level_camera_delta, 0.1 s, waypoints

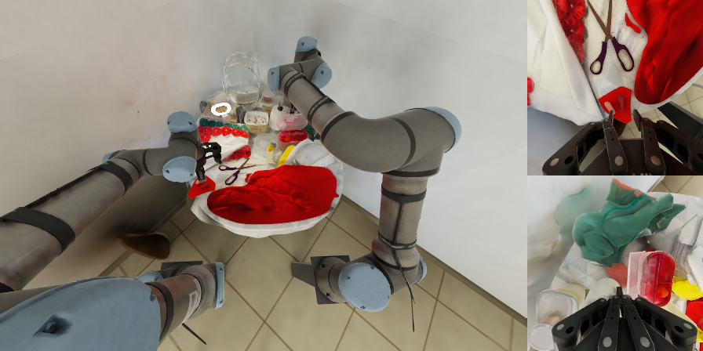R 169 617 700, 0 100 -1, 6 -1 -100, 1. L -257 655 333, -11 99 -4, 38 0 -93, 44. Camera 762, 2 89 46, 100 -3 0

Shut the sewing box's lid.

R498489475501501500499 L500500500500501500501
